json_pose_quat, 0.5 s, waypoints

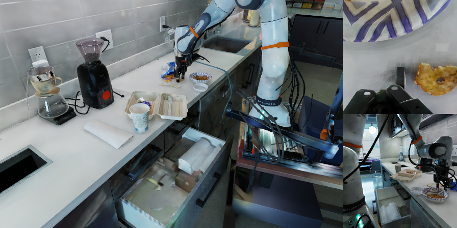R 534 -168 8, 1 0 -100, 24 97 0, 59. Camera 173 1139 630, 26 -79 -56, -95 -31 0
{"arm": {"position": [0.534, -0.168, 0.008], "rotation": [0.004, 0.121, 0.993, 0.001], "gripper": 0.059}}

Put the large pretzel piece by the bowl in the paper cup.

{"arm": {"position": [0.533, -0.167, 0.017], "rotation": [0.002, 0.117, 0.993, -0.001], "gripper": 0.043}}
